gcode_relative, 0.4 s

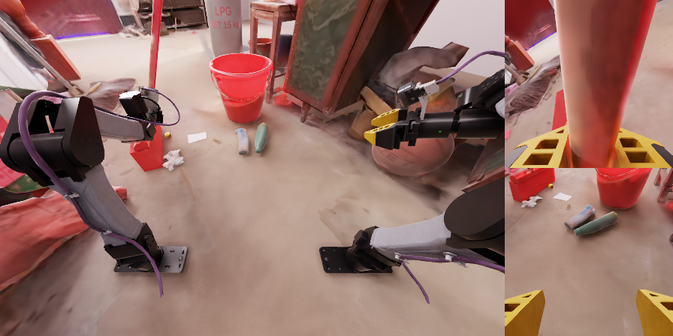R 274 -324 295, 56 68 -47, 77 -64 -1, 70. L 539 448 195, 92 37 -16, 27 -86 -44, 23. Camera -77 9 549, 63 -1 -78, 0 -100 1

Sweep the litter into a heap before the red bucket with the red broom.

T1 G91 G1 X0.0 Y0.0 Z0.0 A0.0 B0.0 C0.0 S70.2
T2 G91 G1 X13.4 Y-46.9 Z1.5 A-0.1 B-0.4 C-7.6 S0.0
